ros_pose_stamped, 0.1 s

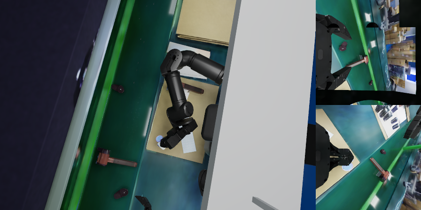R 261 124 141, 37 47 -80, 79 -61 1, 0. L 374 454 242, 75 -31 -59, -37 -93 1, 108. Camera 297 104 1308, 4 -17 -98, -98 -22 0
right_pose: {position: {x: 0.2611, y: 0.1244, z: 0.1409}, orientation: {x: -0.852, y: -0.419, z: -0.283, w: 0.135}}
right_gripper: {position: 0.0000}
left_pose: {position: {x: 0.3741, y: 0.4543, z: 0.2417}, orientation: {x: 0.875, y: -0.166, z: 0.445, w: 0.091}}
left_gripper: {position: 0.1078}

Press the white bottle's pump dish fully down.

right_pose: {position: {x: 0.2612, y: 0.1245, z: 0.1372}, orientation: {x: -0.853, y: -0.418, z: -0.282, w: 0.136}}
